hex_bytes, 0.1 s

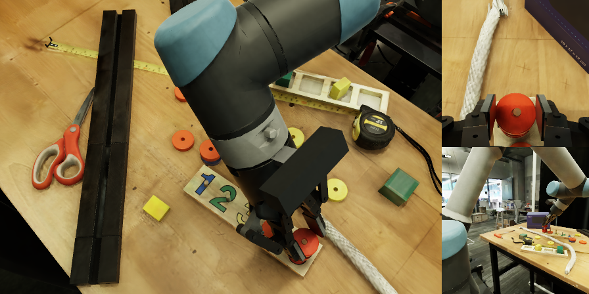R 99 461 110, 44 79 -43, -70 0 -71, 33. Camera 538, -1 89 46, 100 1 0

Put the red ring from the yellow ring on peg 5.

7F580080E800800800C39
